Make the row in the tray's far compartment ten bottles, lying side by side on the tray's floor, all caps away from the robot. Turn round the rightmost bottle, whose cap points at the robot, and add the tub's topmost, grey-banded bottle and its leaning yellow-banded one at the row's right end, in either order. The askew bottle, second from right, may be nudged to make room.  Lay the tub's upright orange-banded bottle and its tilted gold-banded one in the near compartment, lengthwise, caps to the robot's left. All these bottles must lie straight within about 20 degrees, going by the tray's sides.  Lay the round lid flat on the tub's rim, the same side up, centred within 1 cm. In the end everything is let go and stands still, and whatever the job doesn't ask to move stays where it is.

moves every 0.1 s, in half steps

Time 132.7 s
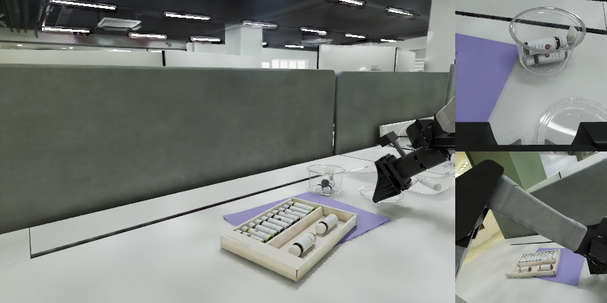C512 R603581445439561550565502576029

R502496506
R500494506
R500494506
R500496504
hold
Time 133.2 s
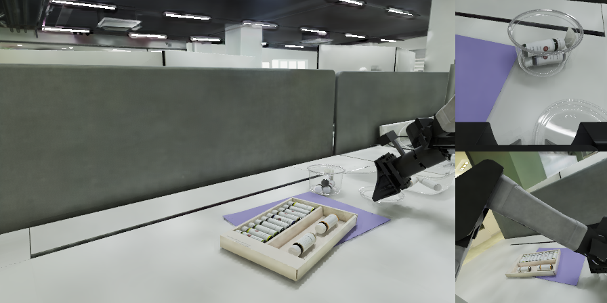C512 R603580446439561551565502576029

hold
hold
R500500500500500500493
R500500500500500500493
R500500500500500500487
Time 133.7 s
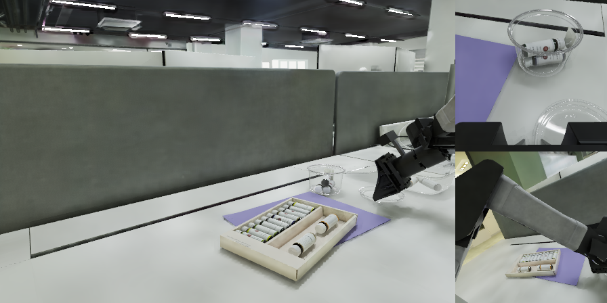C512 R603580446439561551565502576018

R500500500500500500489
R500500500500500500490
R500500500500500500496
R500500500500500500495
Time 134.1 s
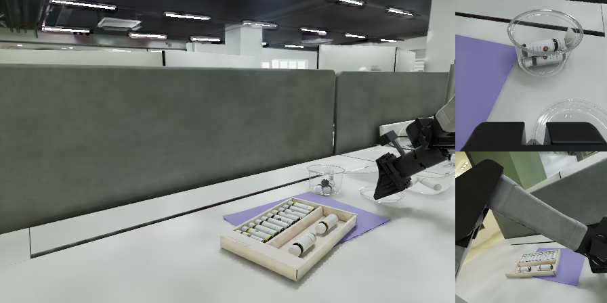C512 R603580446439561551565502576000

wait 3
R502478499504500499500
R504458499506500500500
R507422497506500500500
R509388494506500500500
R509348494
R510318498504498500500
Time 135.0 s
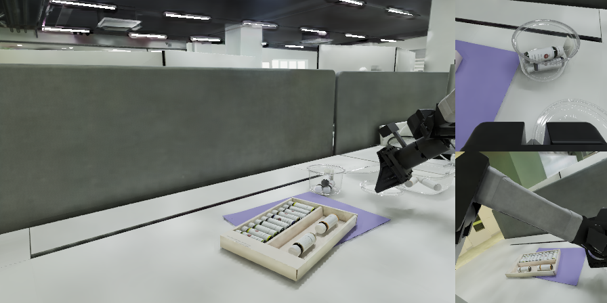C512 R603571446439561550565502576000

R509350501
R493366499
R475388486491500499500
R449422492487500501500
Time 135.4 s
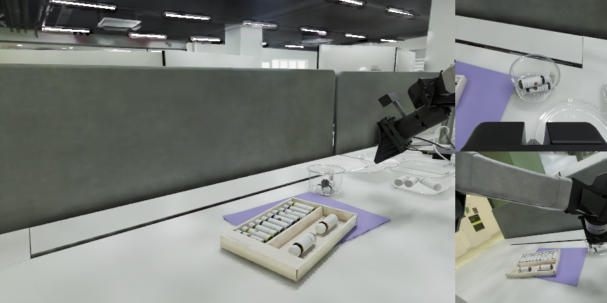C512 R603553451440560553565499576000

R426438504491500499500
R418464505492498501500
R418490505489500500500
R425510513487504501500
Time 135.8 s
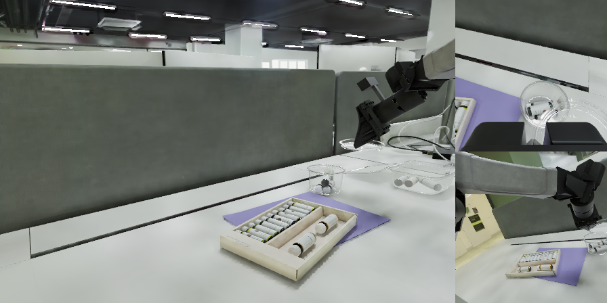C512 R588544455438558553563497578000

R437524515485506500500
R434528518487506499500
R434520518488504498500
R438512517491504499500
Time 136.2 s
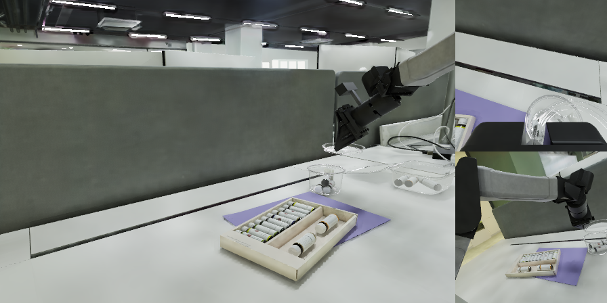C512 R576547460438559552563498577000

R458508508491504499500
R470516501491504499500
R478522500488504498500
R480526499490504497500
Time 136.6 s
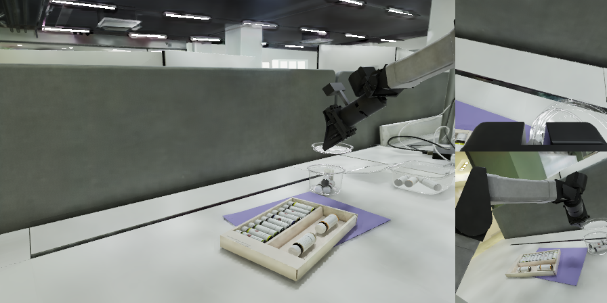C512 R570548463439559553564498577000

R480526497490502497500
R480522493490502497500
R485514495493500499500
R493514492493500499500
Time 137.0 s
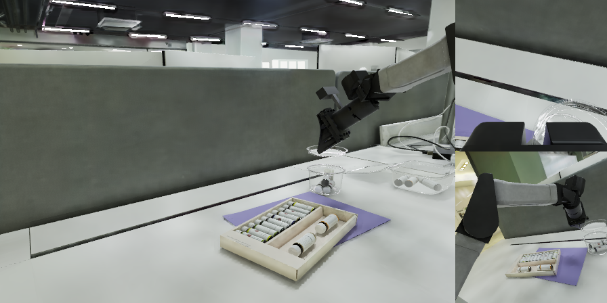C512 R567550464439560552564499576000

R498520490493500499500
R498526490493502499500
R498530490493500499500
R499530492493500499500
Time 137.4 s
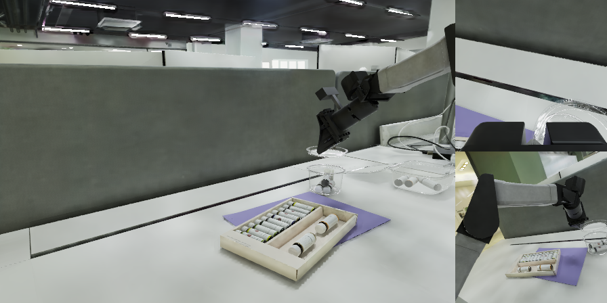C512 R567550464439560552565499576000

R498528490493500499500
R496524491493500499500
R497518493
R497516493
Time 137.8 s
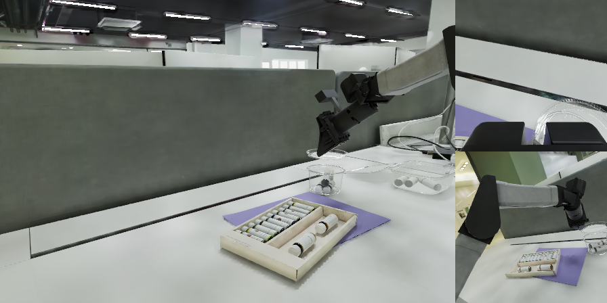C512 R567552464440561552565500576000

R497514493
R499510492
R500508494
R501506493
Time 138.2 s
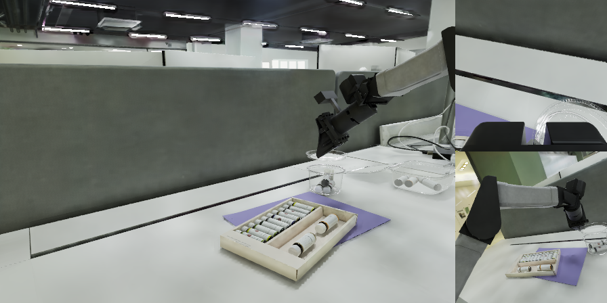C512 R566553464440561551565501576000

R501506493
R502506495
R501506493
R502506495
R502506495
R502506495
R500506496
R501504497
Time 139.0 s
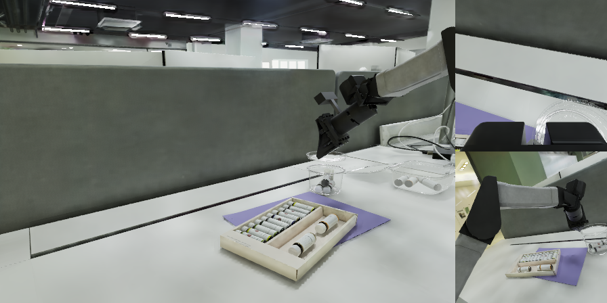C512 R567554463440562550565501576000

hold
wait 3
R500508500
R500518500
R501518502
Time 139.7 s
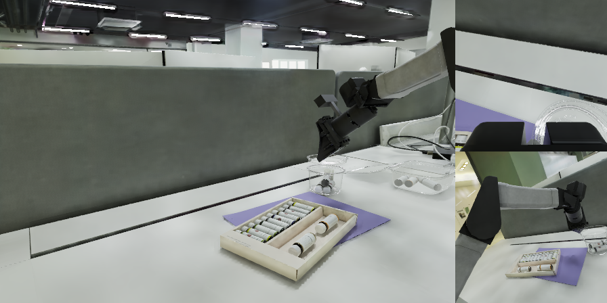C512 R567556462440564549565503576000

R499514507
R497508514507500501500
R497510514509500501500
R497510514509500501500
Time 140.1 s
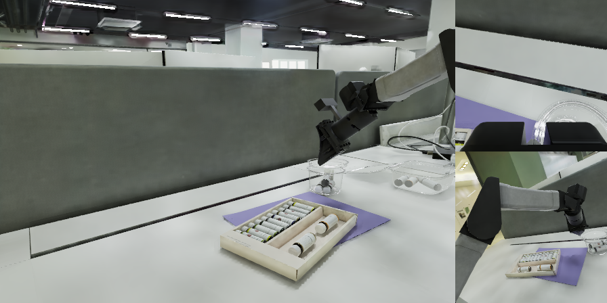C512 R567559461440564548565504576000

R497512514509500501500
R496510517510500503500
R497506519510500503500
R496502517510498503500
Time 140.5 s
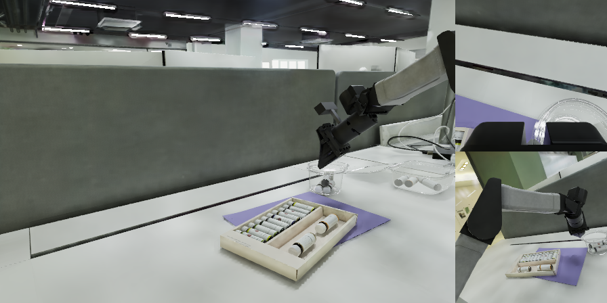C512 R567561461440564548565503576000

R496498517510500503500
R495496515510500503500
R495496515510498503500
R497492514507500501500
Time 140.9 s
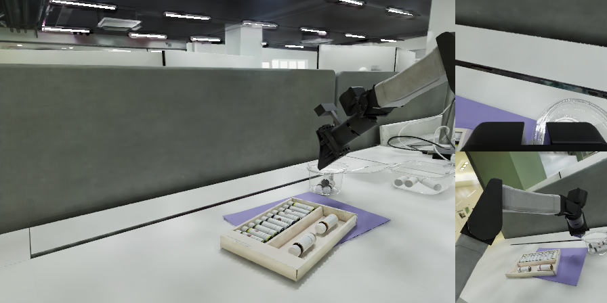C512 R567562462440563549565503576000

R496492512507500501500
R497494510
R499496507
hold
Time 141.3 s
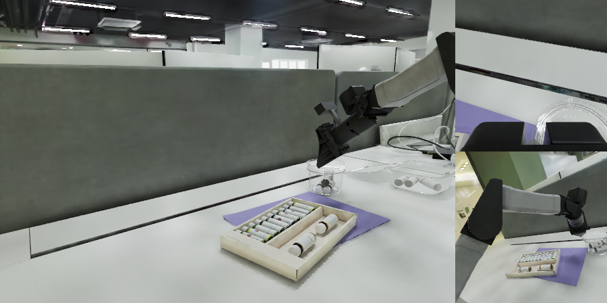C512 R567561463440562551565501576000

hold
hold
hold
R499500498498500501514
R500500500500500500510
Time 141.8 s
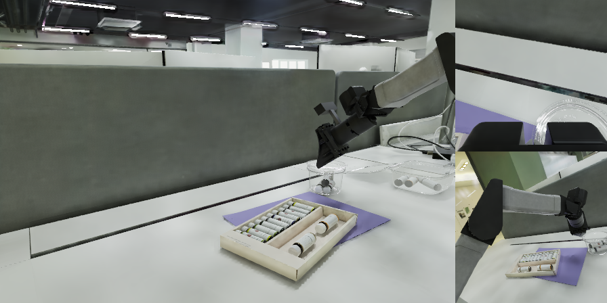C512 R567561463440562551565501576008

R499500498500500500509
R500500500500500500495
hold
hold
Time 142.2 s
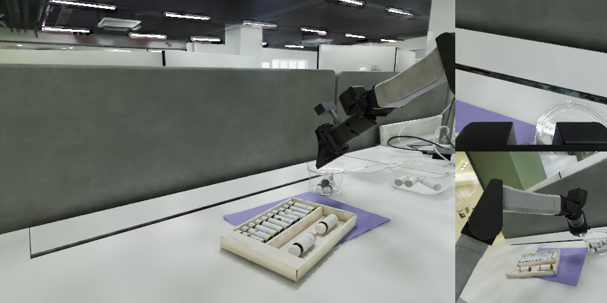C512 R567561463440562551565501576009

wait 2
R498476501503500501500
R499454503507500501500
R498416505514500503500
R496378506521500504500
R484370481519498505540
R469362456519500503540
R462370442517500504528
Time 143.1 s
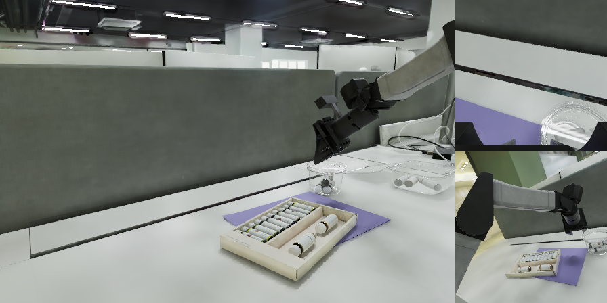C512 R565554459440561551565500576048

R451388438514500503506
R452412435510500503500
R461430430507504501500
R479438453507504501500
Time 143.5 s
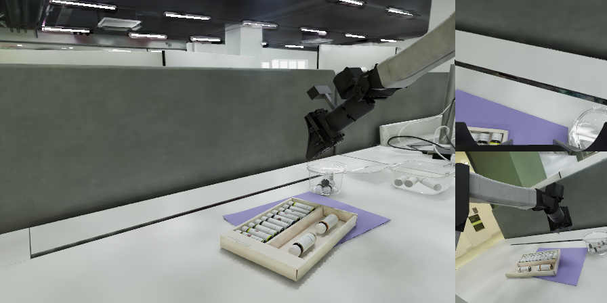C512 R556550447439562549563500578050

R479434453507506501500
R475428454510506503500
R474428441508506503500
R473426455510504504500
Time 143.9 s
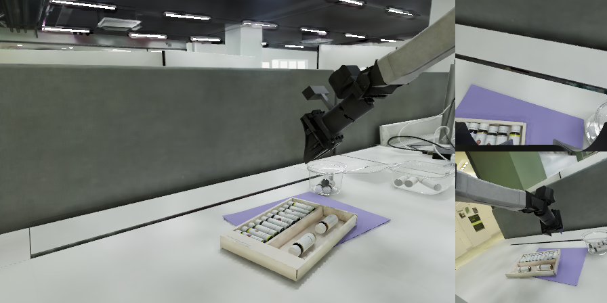C512 R552549438440564548563502577050

R476428467510504504500
R485432474510506504500
R491440473508506503500
R491440471508504503500
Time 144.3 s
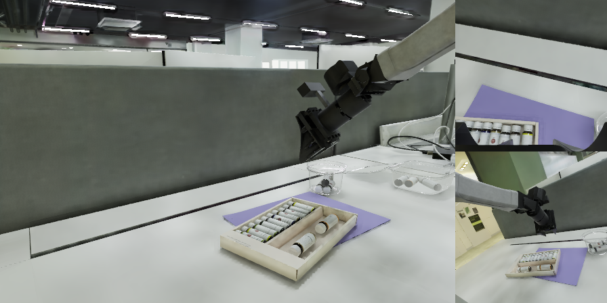C512 R548547433441565548564502577050

R490440476509504505500
R495440483510502504500
R497442486510502504500
R497440488510502504500
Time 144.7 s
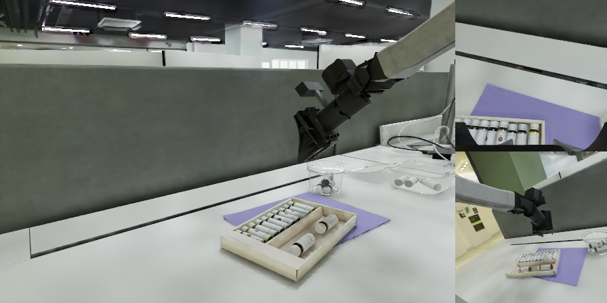C512 R547547430441565547564503577050

R494440485510504504500
R493440483510502504500
R493440483510502504500
R498440490511502506500
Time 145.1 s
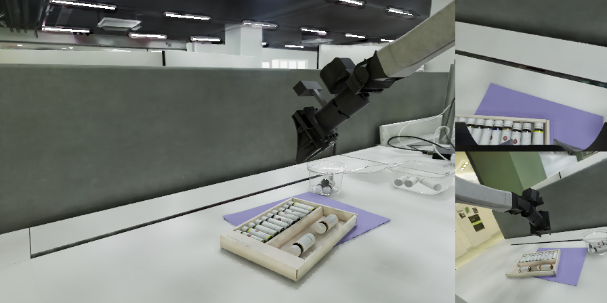C512 R545547428441566547564503577050

R502442495511502506500
R504444499511502506500
R503444501510502504500
R503444501510502504500
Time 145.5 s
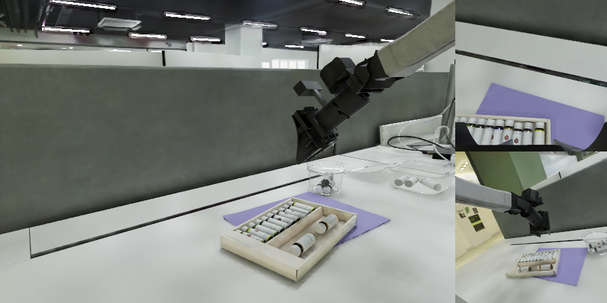C512 R545546427441566547564503577050

R503442501511502506500
R502446499510502504500
R502460499508502503500
R502482499
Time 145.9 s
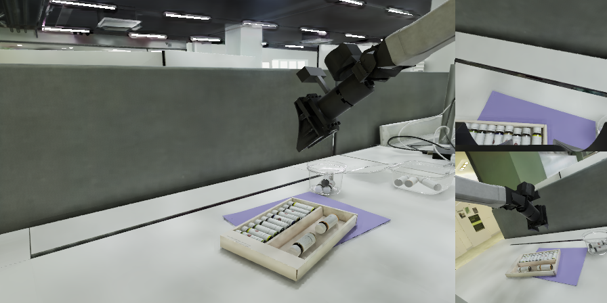C512 R546538428440561551565500576050

R502506499
R501516497
R499514498
R499514498
R499514498
R499514498
R499514498
R499512498
R499512498
R500512500
R502512499
R502512499
R500512500
R500510500
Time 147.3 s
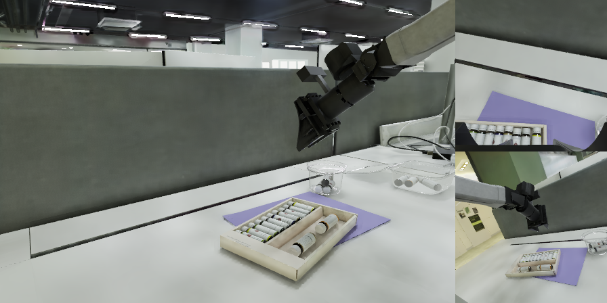C512 R546539428440562551565500576050

R500506500
hold
hold
hold
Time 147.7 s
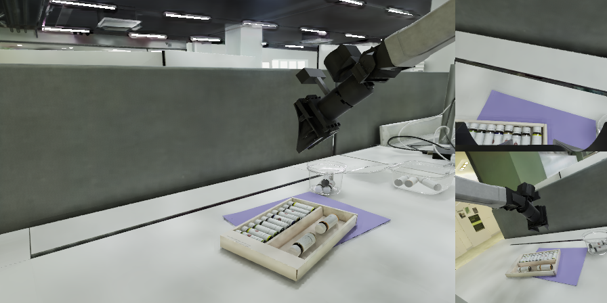C512 R546539428440562551565500576050

hold
hold
hold
hold
